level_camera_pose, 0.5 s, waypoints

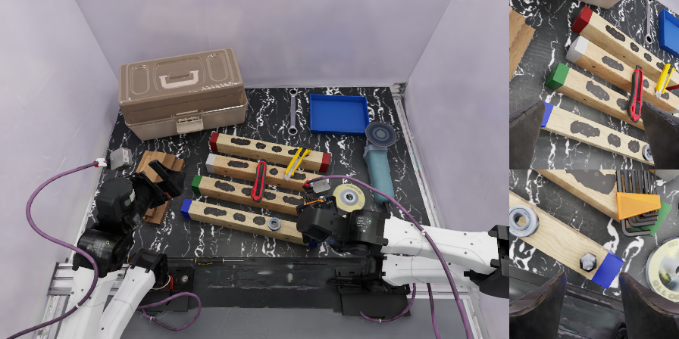R 144 813 303, -21 74 64, 95 1 30, 51. L -235 694 379, 15 36 92, 85 -52 6, 91. Camera 947, -1 86 51, 100 2 0
R536703326479574564595501530051 L441674345515536592585448506091

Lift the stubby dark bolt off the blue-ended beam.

R535702326480571567596499529051
